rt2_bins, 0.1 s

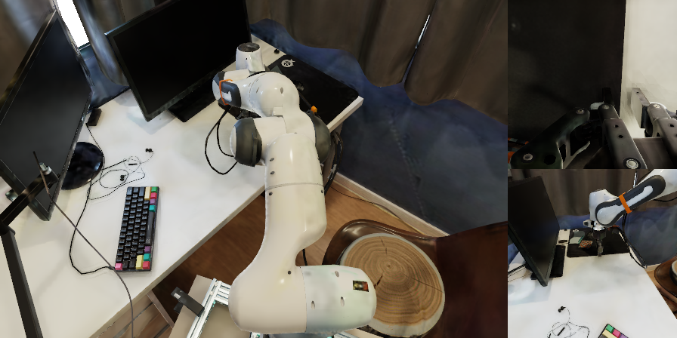R 365 -675 16, 0 2 -100, 39 92 2, 24. Camera 0 207 1044, 22 -55 -81, -93 -36 -1

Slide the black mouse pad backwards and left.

0 128 128 128 128 128 128 254
